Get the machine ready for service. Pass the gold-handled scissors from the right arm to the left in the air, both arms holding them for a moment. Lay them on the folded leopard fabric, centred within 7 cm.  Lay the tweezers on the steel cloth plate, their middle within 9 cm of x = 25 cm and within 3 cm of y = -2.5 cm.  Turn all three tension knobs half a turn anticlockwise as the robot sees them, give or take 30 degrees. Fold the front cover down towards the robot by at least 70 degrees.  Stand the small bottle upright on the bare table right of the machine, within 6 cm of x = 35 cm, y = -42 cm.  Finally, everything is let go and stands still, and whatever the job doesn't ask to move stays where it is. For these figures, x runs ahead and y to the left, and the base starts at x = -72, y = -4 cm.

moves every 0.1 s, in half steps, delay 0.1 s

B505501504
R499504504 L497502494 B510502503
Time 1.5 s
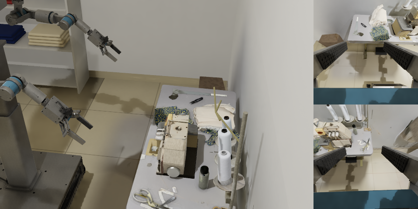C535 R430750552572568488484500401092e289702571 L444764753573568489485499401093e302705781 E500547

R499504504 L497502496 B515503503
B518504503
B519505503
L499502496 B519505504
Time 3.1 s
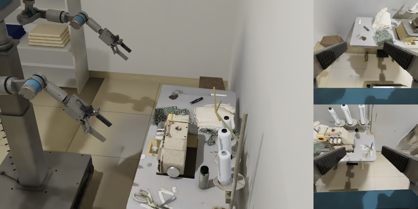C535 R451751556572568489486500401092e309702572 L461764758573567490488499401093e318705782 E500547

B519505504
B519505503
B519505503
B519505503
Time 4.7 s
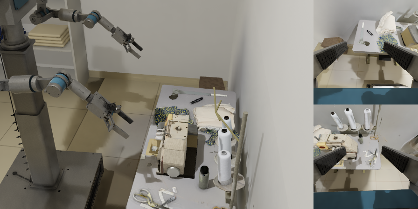C535 R474751562573568491488500401092e332702574 L479764763573567492490499400093e335705784 E500547

B519505504
B519505504
B519505503
B519505503
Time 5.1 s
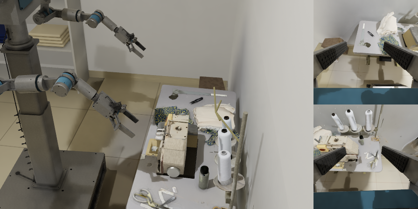C535 R480751563573568492489500401092e337702575 L483764765573567493491499400093e339705785 E500547

B519505503
B519505504
B519505504
B519505503
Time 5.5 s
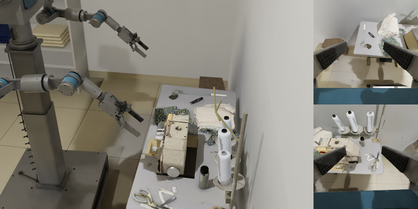C535 R486751565573568492490500401092e343702575 L487764766574567493491499400093e344705785 E500547

B519505503
B519504503
B520504504
B520504504
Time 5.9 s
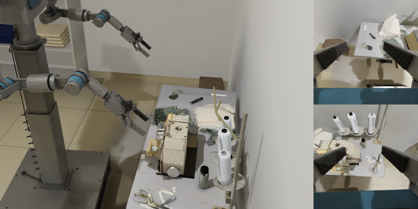C535 R490751566573568493490500400092e348702576 L491764768574567493492499400093e347705786 E500547

B520505503
B519505503
B519505503
B519505504
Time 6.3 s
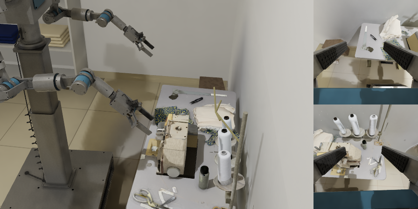C535 R496751567573568493491500400092e353702577 L496764769574567494492499400093e352705786 E500547

B519505504
B519505504
B519505503
B519505503
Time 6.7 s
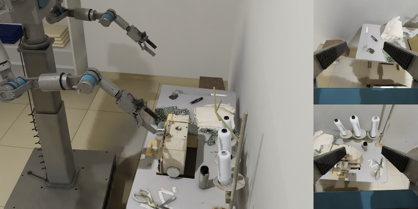C535 R503751569573568494492500400092e360702577 L500764771574567495493499400093e356705787 E500547

B519505503
B519504503
B520504504
B520504504
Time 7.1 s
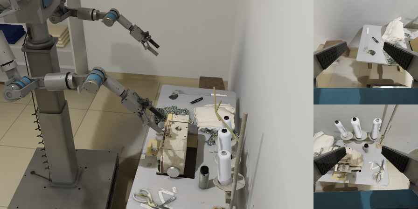C535 R507751571573568494492500400092e364702578 L504764772574567495494499400093e360705788 E500547

B520505504
B519505503
B519505503
B519505503
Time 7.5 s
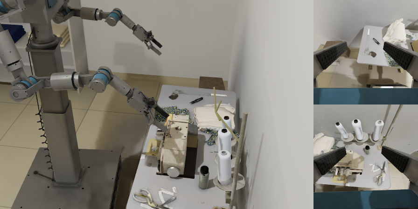C535 R513751572573568495493500400092e370702579 L509764774574567495494499400093e364705789 E500547

B519505503
B519505504
B519505504
B519505504
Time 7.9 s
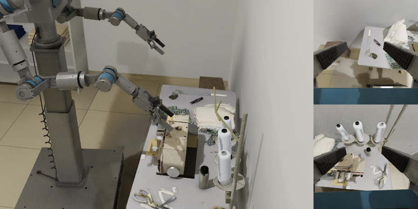C535 R519751574573568495493500400092e376702579 L513764776574567496495499400093e369705789 E500547

B519504503
B520504503
B520504503
B520505503
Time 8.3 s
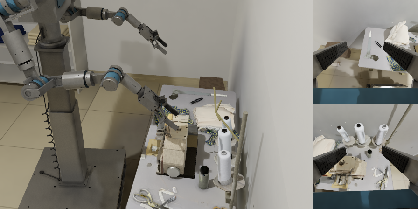C535 R525751576573568495494500400092e382702580 L518764777574567496496499400093e373705790 E500547

B519505503
B519505504
B519505504
B519505503
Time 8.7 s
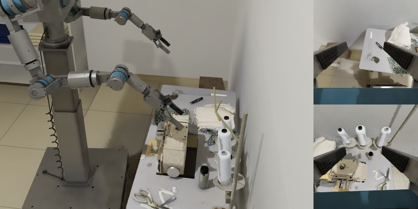C535 R530751577573568496495500400092e387702581 L522764779574567497496499400093e377705791 E500547

B519505503
B519505503
B519504503
B519504504
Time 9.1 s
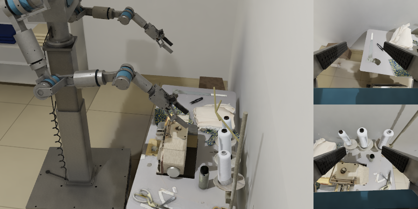C535 R536751579573568496495500400092e393702582 L526764781574567497497499400093e382705792 E500547

B519504504
B520505503
B520505503
B520505503
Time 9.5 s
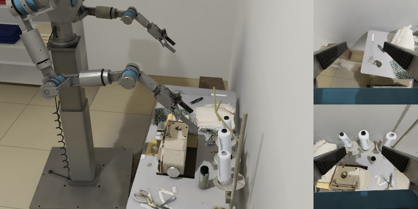C535 R541751581573568497496500400092e398702583 L530764782574567498498499400093e386705792 E500547

B515504503
B509503502
hold
hold
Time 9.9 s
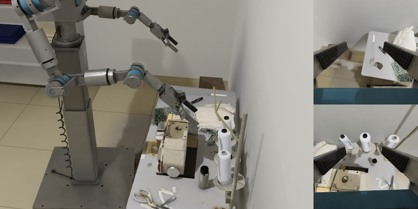C535 R545751582573568497496500400092e402702584 L534764784574567498498499400093e389705794 E500547

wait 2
R502498496500498502500 L498494492500506500500
R502496492500498506500 L496486486500510502500
R502492480500496510495 L489472470502522502500
R501488470498494514495 L485458454502534504500
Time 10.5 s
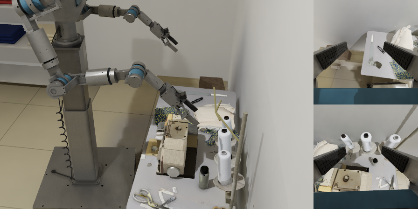C535 R545750582570571499499500400092e407700582 L533761780573568492489500401093e391703801 E500547

R503482456498492522489 L481448444502542506500
R505478448501490526492 L481442438504548506500
R507472444501492528488 L479442436504550506500
R507474444499492528492 L479438436504548504500
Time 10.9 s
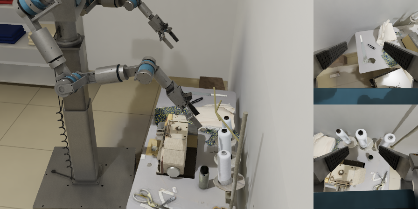C535 R546747573558582503505500400080e418695575 L529751769565571473460501408093e397697818 E500547

R507476452498492522491 L481444444502542504500
R505480462500494518495 L483450450502538504500
R502490476500496512500 L489466466502526504500
R504492486500496506500 L496478480502516502500
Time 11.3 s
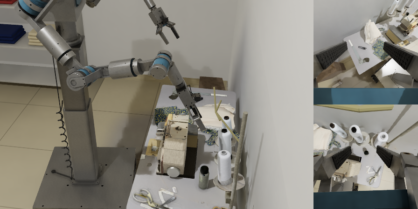C535 R547742564544590505510501401070e433685570 L525739756551574456434501425093e410687832 E500547

R502496494 L498490490500508500500
hold
hold
hold
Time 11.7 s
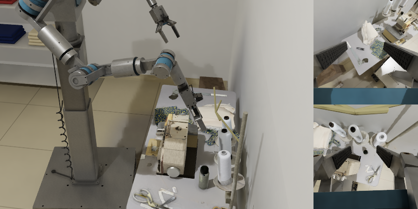C535 R547743563542590505511501401070e435684569 L524738755549574454431501428093e413686833 E500547

R500514500e500514500 L500514500e502514500
R500530500e500528500 L500528500e502528500
R500538500e500536500 L500536500e500536500
R500536500e500536500 L500536500e500536500
R500536500e500536500 L500536502e500536500
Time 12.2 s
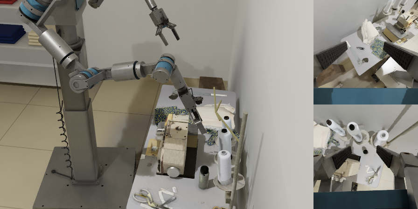C535 R547749563542590505512501401070e435689569 L524744755549574454431501428093e413690834 E500547

R500536500e500536500 L500536502e500536500
R500536500e502536502 L500536500e502536500
R500536500e500536500 L500536500e502536500
R500536500e500536500 L500536500e500536498
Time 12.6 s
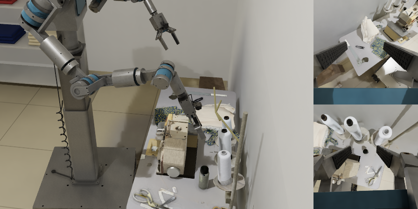C535 R547755563542590506512501401070e435695569 L524750755549574454431501428093e413697834 E500547

R500536500e502536500 L500536500e500536498
R502536500e502536500 L500536500e500536500
R500536500e502536500 L500536500e502536500
R500536500e500536500 L500536500e500536500
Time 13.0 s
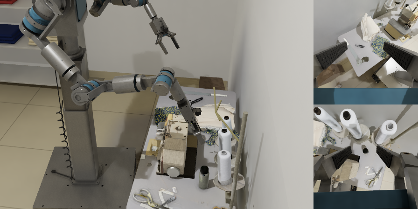C535 R547762563542590506512501401070e435702569 L524757755549574454431501428093e413704834 E500547

R500536500e500536500 L500536500e500536500
R500536500e500536500 L500536500e500536500
R500536500e500536500 L500536500e500536500
R500536500e500536500 L498536500e500536500
